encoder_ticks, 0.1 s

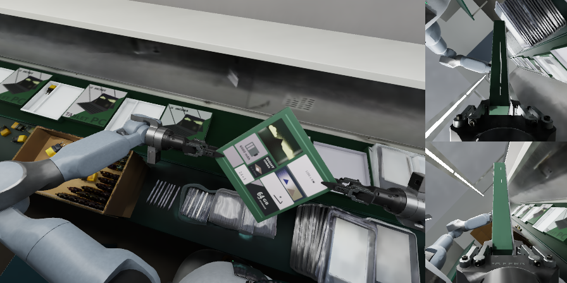R joints -100 -19 45 97 113 -14 -76, 388 -177 379, 2 100 -1, 71 -2 -71, 33. L joints 121 16 -72 -99 69 -21 -70, 393 129 375, -1 -100 2, 70 -2 -71, 32. Camera 105 75 932, 50 15 -85, 28 -96 0
905,1830,2555,3154,3337,1892,1180,33,3430,2233,1229,921,2837,1812,1254,32

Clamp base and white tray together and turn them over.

888,1818,2612,3152,3315,1956,1180,21,3390,2185,1208,908,2881,1845,1256,0
